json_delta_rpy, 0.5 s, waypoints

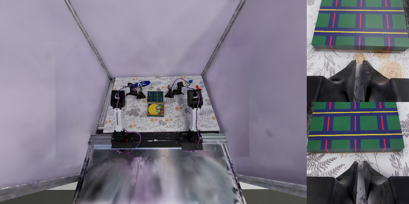R 453 -110 21, 3 94 -34, 100 -3 2, 10. L 449 126 18, 0 -95 -32, -100 0 0, 10. Camera -169 10 958, 50 2 -86, 0 -100 -2

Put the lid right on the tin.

{"right": {"position": {"x": -6.0, "y": 4.2, "z": 0.9}, "rotation": {"roll": 1.5, "pitch": 1.5, "yaw": 1.1}}}
